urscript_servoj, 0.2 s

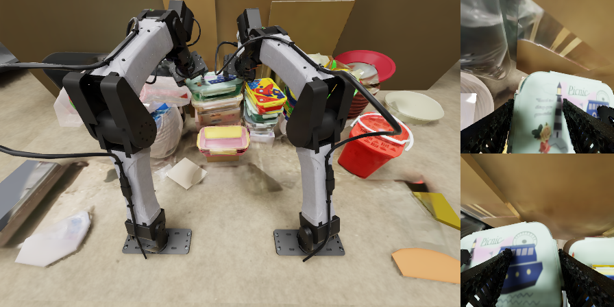R joints 21 125 131 -47 -4 18, 547 -3 260, 68 33 -65, 19 -94 -28, 73. L joints -11 116 126 -63 -6 -38, 507 150 263, 62 -1 -79, 37 -88 30, 73. Camera -86 1 553, 62 1 -78, 1 -100 -1
servoj([0.3706, 2.1789, 2.2946, -0.8246, -0.0614, 0.3185]) # right
rq_move(57) # right
servoj([-0.1955, 2.0222, 2.1992, -1.0912, -0.1116, -0.6611]) # left
rq_move(58) # left

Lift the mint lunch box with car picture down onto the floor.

servoj([0.3744, 2.1808, 2.3038, -0.8314, -0.0602, 0.3206]) # right
rq_move(60) # right
servoj([-0.1965, 2.0233, 2.2020, -1.0930, -0.1134, -0.6609]) # left
